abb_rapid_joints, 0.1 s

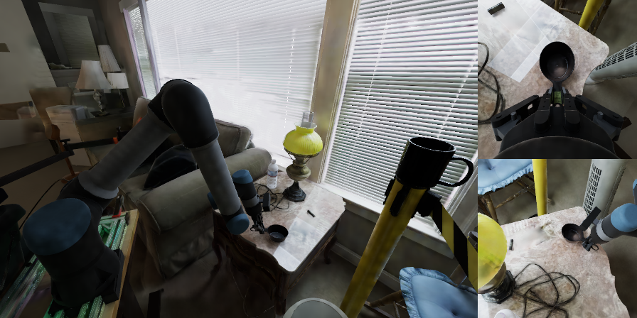R joints -180 -40 113 -180 -101 31, 601 90 46, 28 -18 -94, -54 -84 0, 18. Camera 258 -466 732, 34 82 -45, 92 -39 0
MoveAbsJ [-180.0,-39.8,113.3,-180.0,-100.6,31.2], vmax, fine, tool0;
g_MoveTo 18.2;

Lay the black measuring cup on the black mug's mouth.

MoveAbsJ [-180.2,-45.0,114.2,-175.8,-100.6,31.0], vmax, fine, tool0;
g_MoveTo 0.1;
